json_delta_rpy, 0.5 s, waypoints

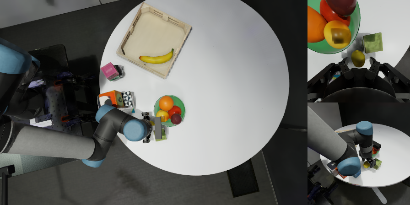R 530 -235 46, 14 -3 -99, -18 -98 0, 72. Camera 562 -201 990, 2 8 -100, 97 -22 0

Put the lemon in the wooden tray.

{"arm": {"position": {"x": 2.1, "y": 1.9, "z": -16.0}, "rotation": {"roll": 0.4, "pitch": 0.4, "yaw": 0.5}, "grip": 0.38}}
